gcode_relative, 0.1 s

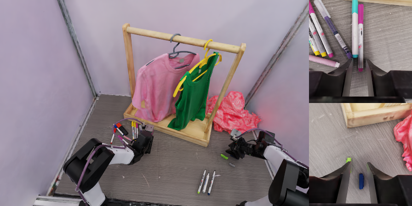R 329 -330 78, 52 60 -61, 83 -53 19, 32. L 342 128 22, 75 -16 -64, -21 -98 -1, 28. Camera -104 59 864, 68 4 -73, 7 -100 1

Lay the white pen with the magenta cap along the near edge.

T1 G91 G1 X0.0 Y0.0 Z0.0 A0.0 B0.0 C0.0 S32.1
T2 G91 G1 X0.0 Y0.0 Z0.0 A0.0 B0.0 C0.0 S28.2
